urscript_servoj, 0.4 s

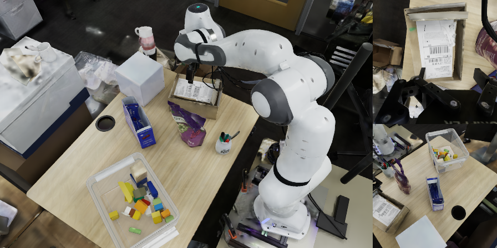R joints -30 9 -2 -111 2 122 -41, 506 -321 222, 0 0 -100, -16 99 0, 89. Camera 144 478 1163, 25 -49 -83, -89 -45 0
servoj([-0.5306, 0.1611, -0.0416, -1.9299, 0.0401, 2.1226, -0.7221])
rq_move(0)

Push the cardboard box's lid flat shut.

halt
